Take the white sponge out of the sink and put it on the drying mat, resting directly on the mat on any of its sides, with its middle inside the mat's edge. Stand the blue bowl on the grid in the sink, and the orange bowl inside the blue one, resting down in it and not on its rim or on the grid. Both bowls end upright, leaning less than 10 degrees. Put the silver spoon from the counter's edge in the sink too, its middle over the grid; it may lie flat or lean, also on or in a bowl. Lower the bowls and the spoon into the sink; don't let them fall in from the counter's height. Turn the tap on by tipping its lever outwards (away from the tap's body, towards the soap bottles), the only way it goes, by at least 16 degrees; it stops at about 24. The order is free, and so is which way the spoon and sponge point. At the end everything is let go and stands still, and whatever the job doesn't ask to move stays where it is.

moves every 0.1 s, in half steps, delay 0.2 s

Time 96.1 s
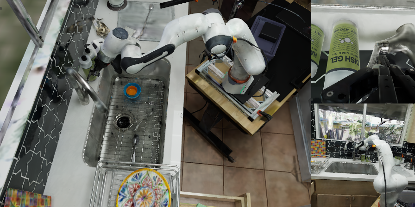C563 R412782438447585496496492400000e564715452

R465484530502500510500
R465484530502500510500
R465484530502502510500
R465484530502502510500
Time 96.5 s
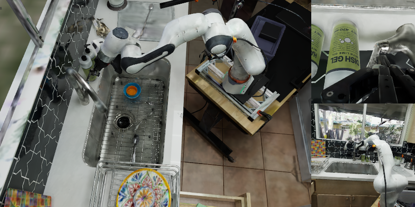C563 R412782438447585496496492400000e565714452

R477466515502502510500
R488448503502502510500
R516422493502502510514
R543406484502502508510
R577408481502502506531
R601418482502504502521
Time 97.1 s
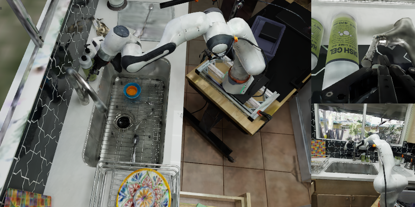C563 R414772436443582494498492400012e569710452

R604442494504504500540
R594462502504506500540
R577480511504506500537
R561490511504506500527
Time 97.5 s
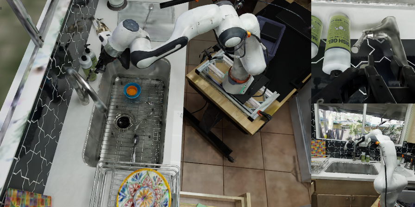C563 R425762433443582494498492400041e579702452

R541494512502504502517
R528494511502504502527
R520494509502504504519
R516492507502504504518
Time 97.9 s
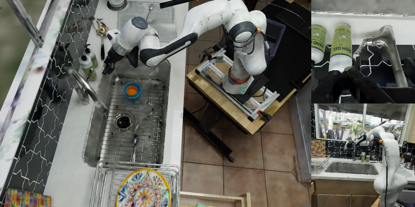C563 R434761433444583494498492400069e586697453

R514490505502504504508
R514488505502506504500
R512486505502506504500
R506488508504506504500
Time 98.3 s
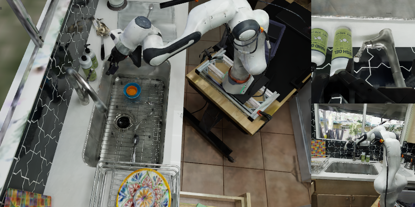C563 R437760433445583494498492400087e590695454

R500490508504504504500
R496494508502504504500
R492494508502504504500
R490494508502504504500
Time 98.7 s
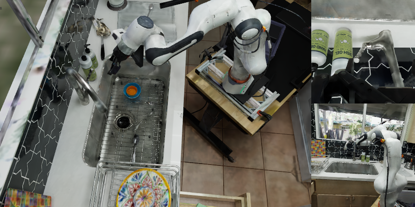C563 R439760433445583495498492400087e591694454

R490492508502504506500
R490494506502504504500
R494496502
hold
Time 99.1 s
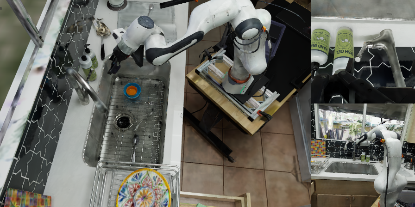C563 R438759434443582496497493400087e591694454

hold
hold
hold
hold
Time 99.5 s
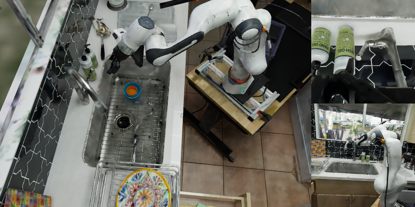C563 R438759434443582497496493400087e591694454

hold
hold
hold
hold
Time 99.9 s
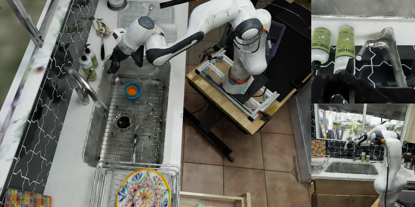C563 R438759434443582497496493400087e591694454

hold
hold
hold
hold
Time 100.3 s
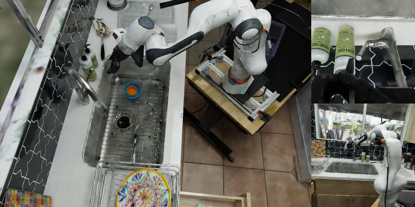C563 R438759434443582497496493400087e591694454

hold
hold
hold
hold
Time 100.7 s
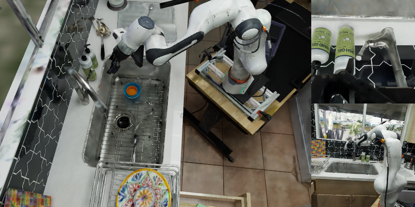C563 R438759434443582497496493400087e591694454

done
